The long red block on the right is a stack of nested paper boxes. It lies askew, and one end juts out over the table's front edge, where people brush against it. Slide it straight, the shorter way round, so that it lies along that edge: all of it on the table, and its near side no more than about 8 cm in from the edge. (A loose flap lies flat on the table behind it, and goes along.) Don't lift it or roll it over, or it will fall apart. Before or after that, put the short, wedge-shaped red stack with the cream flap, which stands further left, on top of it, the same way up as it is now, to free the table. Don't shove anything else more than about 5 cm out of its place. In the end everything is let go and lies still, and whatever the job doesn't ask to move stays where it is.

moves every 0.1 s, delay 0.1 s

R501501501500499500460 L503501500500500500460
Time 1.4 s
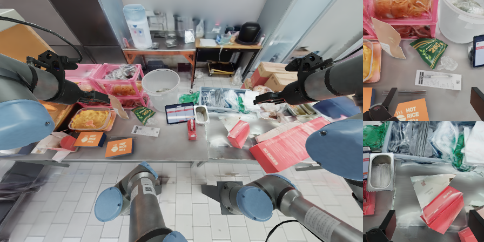C559 R590587327500588547600500502087 L411585327501587549600500500088

R501502501500498500460 L506502499500501500460
R504506504500492500460 L521507497500503500460
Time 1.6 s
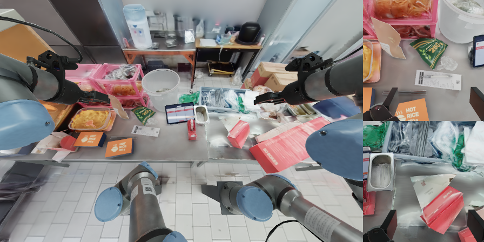C559 R590587327499588547600500502077 L411585327501587549600500500078

R506510506500487500460 L533512495500504500460
R511517510500479500466 L553519493500506500473
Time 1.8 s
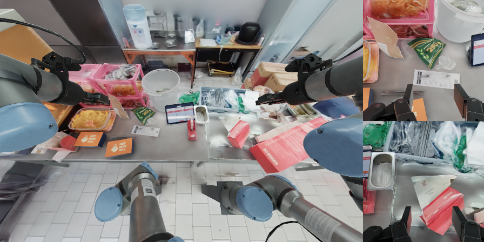C559 R590587327498588547600500505053 L413585327501587549600500498053

R512521512500475500475 L562522491500507500480
R515525515500471500491 L572524490500509500493
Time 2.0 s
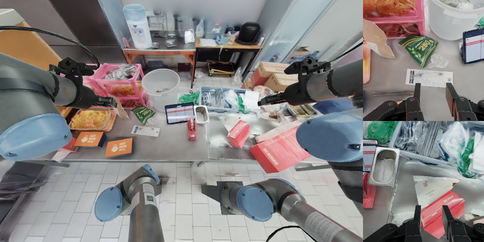C559 R592591330491588546598500520023 L424590325503587549600500494030

R515525516500469500500 L572525490500509500500
R516526516500468500500 L573525490500509500500
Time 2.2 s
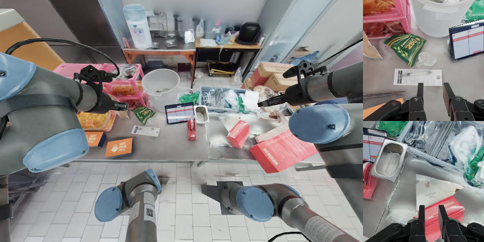C559 R595595332482588544592500538018 L437594323506587549599500488027

R516525515500468500500 L573526489500509500500
R516525515500468500500 L573526490500509500500
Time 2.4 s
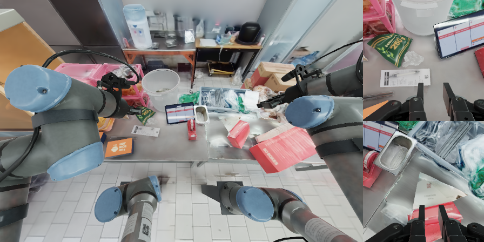C559 R597599334476588540586500552018 L447597322508587549599500484026

R517525515500468500500 L573526490499509500500
R517525515500468501500 L572526490499508500500
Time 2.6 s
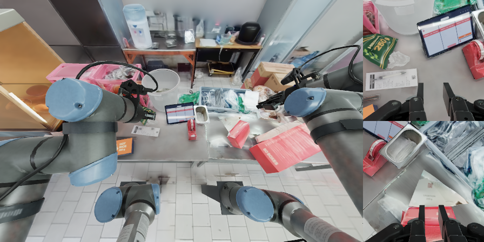C559 R600605337466588533570500571018 L463603320512587548597500477026

R517526515500468501500 L572526489499508501500
R516526515500468500500 L572527490500509501500
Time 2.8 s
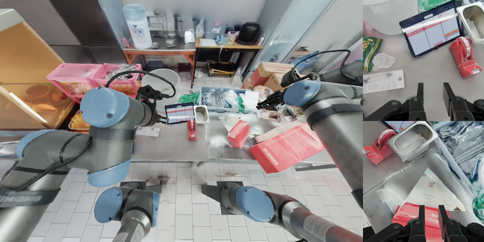C559 R604609340460588526554500584018 L476608318514587547596500472026

R516526515500468500500 L573526490500509500500
R517525515500469500500 L573527490500509500500
